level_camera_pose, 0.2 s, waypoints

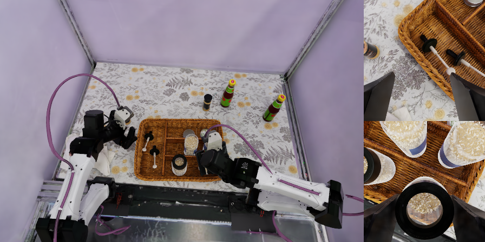R 121 844 291, -27 70 66, 93 1 37, 66. L -204 819 402, 56 58 59, 73 -1 -68, 75. Camera 990, 2 87 49, 100 -2 0
R530711323473570566593501537066 L449705350556558559573499432075

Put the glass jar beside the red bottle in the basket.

R531715322474570566593500536025 L449705351556558559573499432076
